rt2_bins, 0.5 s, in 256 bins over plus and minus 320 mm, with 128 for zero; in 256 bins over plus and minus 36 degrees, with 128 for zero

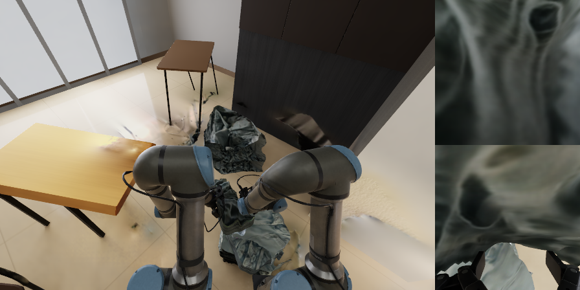R 436 -148 459, -7 34 -94, 83 53 13, 88. L 424 -3 455, 10 -43 -90, -97 -25 1, 88. Camera -93 23 1515, 70 0 -72, 3 -100 3

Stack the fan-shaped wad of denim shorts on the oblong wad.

0 126 118 122 128 128 128 0 126 118 122 128 128 128 0
